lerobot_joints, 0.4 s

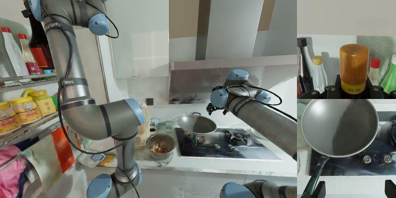R joints -73 -55 -111 -79 83 14, 377 -369 412, 47 -1 -88, 1 -100 2, 88. L joints -50 -79 -33 -92 144 -19, 137 527 976, -9 97 -21, 100 10 0, 33. Camera -337 1 757, 95 12 -30, 11 -99 -6
{"right_j1.pos": -73.2, "right_j2.pos": -55.0, "right_j3.pos": -110.8, "right_j4.pos": -78.6, "right_j5.pos": 82.7, "right_j6.pos": 14.0, "right_grip.pos": 100, "left_j1.pos": -50.0, "left_j2.pos": -78.7, "left_j3.pos": -33.3, "left_j4.pos": -91.6, "left_j5.pos": 144.0, "left_j6.pos": -19.4, "left_grip.pos": 38}

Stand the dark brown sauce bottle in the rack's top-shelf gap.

{"right_j1.pos": -73.2, "right_j2.pos": -55.0, "right_j3.pos": -110.8, "right_j4.pos": -78.6, "right_j5.pos": 82.7, "right_j6.pos": 14.0, "right_grip.pos": 100, "left_j1.pos": -38.8, "left_j2.pos": -77.6, "left_j3.pos": -34.1, "left_j4.pos": -88.1, "left_j5.pos": 136.0, "left_j6.pos": -14.4, "left_grip.pos": 0}
